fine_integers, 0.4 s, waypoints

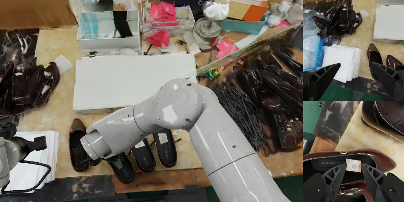R 269 112 38, 0 0 -100, 86 51 0, 38. L 289 369 231, 38 21 -90, 18 -97 -15, 89. Camera 101 -20 915, 41 -3 -91, -8 -100 0
26895,11150,3782,-15517,-27292,33,3775,28877,36916,23135,-28896,-2114,-6032,8855

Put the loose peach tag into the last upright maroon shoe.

26853,11193,2992,-15546,-27254,38,3342,28876,36934,23122,-28888,-2119,-6033,8878
